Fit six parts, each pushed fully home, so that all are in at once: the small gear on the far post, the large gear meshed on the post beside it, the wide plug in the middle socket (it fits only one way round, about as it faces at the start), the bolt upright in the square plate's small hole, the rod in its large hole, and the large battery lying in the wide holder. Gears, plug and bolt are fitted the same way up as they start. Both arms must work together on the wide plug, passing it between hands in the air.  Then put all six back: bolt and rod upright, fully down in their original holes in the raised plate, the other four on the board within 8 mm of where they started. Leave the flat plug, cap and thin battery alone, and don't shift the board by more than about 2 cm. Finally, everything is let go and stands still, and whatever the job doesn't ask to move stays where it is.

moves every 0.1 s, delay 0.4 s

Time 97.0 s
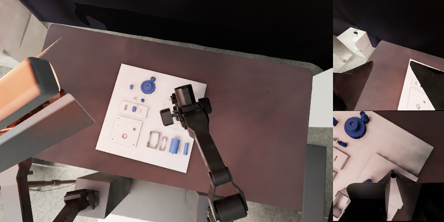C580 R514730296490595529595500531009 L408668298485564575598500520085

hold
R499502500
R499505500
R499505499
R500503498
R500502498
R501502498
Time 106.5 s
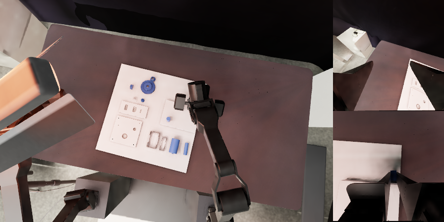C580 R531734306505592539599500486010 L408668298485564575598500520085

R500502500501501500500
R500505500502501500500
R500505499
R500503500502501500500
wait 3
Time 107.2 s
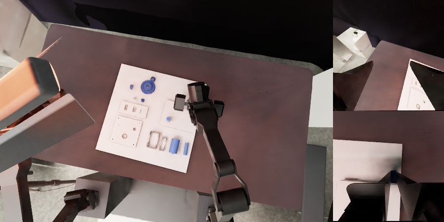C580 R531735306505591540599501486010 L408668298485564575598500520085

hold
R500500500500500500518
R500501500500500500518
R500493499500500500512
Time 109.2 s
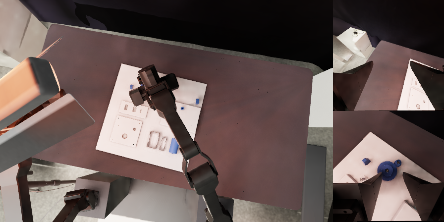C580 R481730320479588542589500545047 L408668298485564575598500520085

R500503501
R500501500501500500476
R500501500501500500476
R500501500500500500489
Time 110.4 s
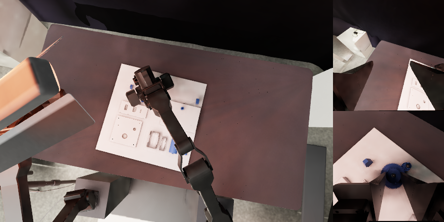C580 R477736321477588541588500548030 L408668298485564575598500520085

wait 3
R500489500
R500478499
R507477499500501500500
R515484499500503500500
R536495499500506500500
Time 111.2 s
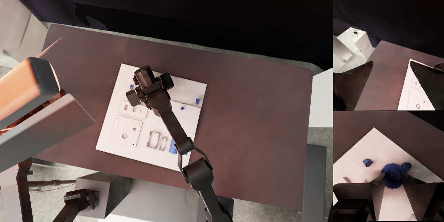C580 R477735321478588541588500548030 L408668298485564575598500520085

R553500498500509500500
R565501498500512500500
R568500497500513500500
R560500497500512500500
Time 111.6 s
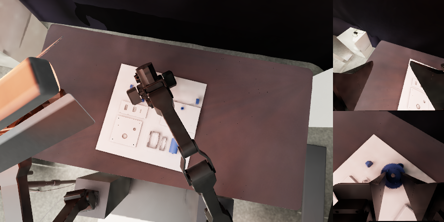C580 R482728320479588542589500546030 L408668298485564575598500520085

R552501497500510500500
R532511498500507500500
R515520499500503500500
R503518499
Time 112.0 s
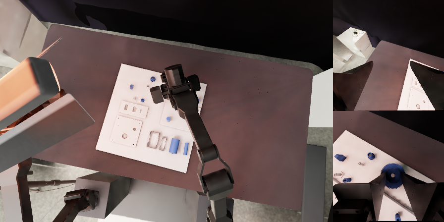C580 R507728320486588545595500531030 L408668298485564575598500520085

R501511500
R500504500
R500503500
R501502499
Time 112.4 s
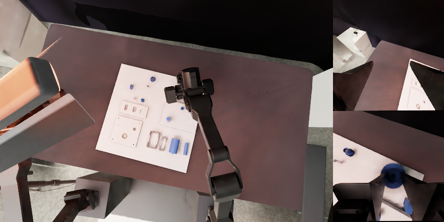C580 R518733320489588546597500523030 L408668298485564575598500520085

R501501500
hold
hold
hold
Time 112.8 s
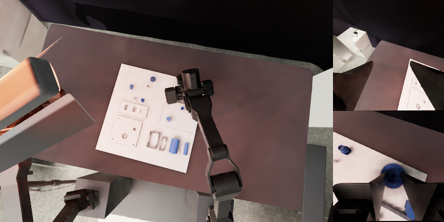C580 R518735320489588546597500523030 L408668298485564575598500520085

hold
R500501500500500500518
R500501500500500500518
R500495500500500500512
R500491499
R490488502500498500500
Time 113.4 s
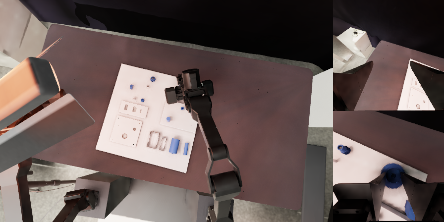C580 R518735320489588546597500523033 L408668298485564575598500520085

R482488505501497500500
R459492511502492501489
R441497516503489501489
R432499519504488501490
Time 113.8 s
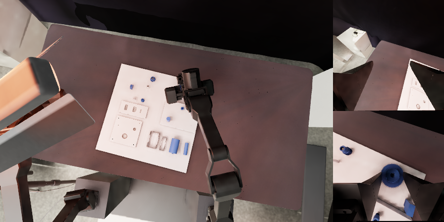C580 R518733320489588546597500523048 L408668298485564575598500520085

R432499519504489502500
R452503514503493501500
R470507508502496501500
R488511504
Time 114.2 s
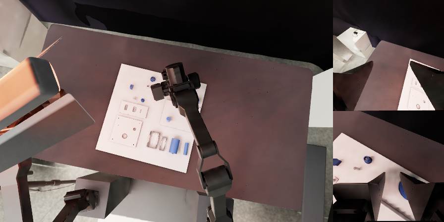C580 R500731325483587547594500534033 L408668298485564575598500520085

R496510502
R499508500
R499505500
R499502499500500500478
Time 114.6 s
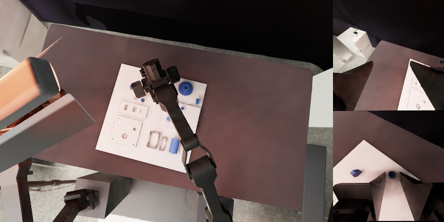C580 R483733329477585548590500543030 L408668298485564575598500520085

R500501499500500500478
R500500500500500500492
hold
hold
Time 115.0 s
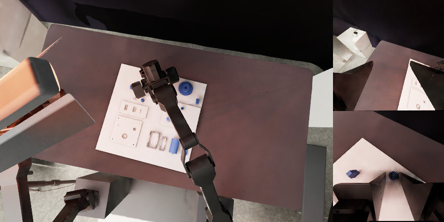C580 R482735330477585548590500543023 L408668298485564575598500520085

hold
hold
hold
hold
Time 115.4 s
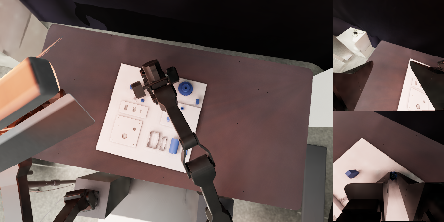C580 R483735330477585548590500543013 L408668298485564575598500520085

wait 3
R500489500
R501478499
R507479494
R513486490500501500490
R528496476500503500490
R542501465500505500504
R546503462500506500500
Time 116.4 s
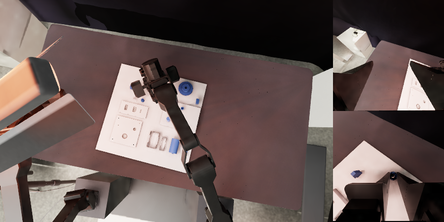C580 R483731329477585548590500543013 L408668298485564575598500520085

R543501465500506500500
R527510477500504500500
R513520488
R504517496
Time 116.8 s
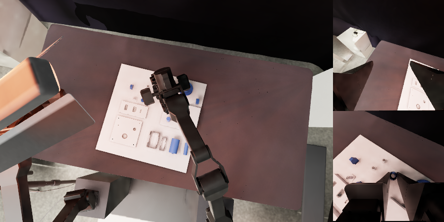C580 R496729319479585549592500538012 L408668298485564575598500520085

R501510499
R500506500500500500490
R500503501500500500504
hold
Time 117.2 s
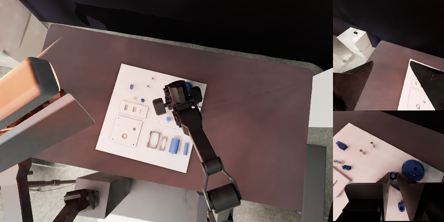C580 R505733311482585550594500534012 L408668298485564575598500520085

hold
hold
hold
hold
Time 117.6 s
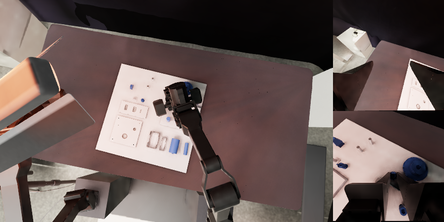C580 R505735311482585550594500534012 L408668298485564575598500520085

R500500500500500500490
hold
R500500500500500500504
hold
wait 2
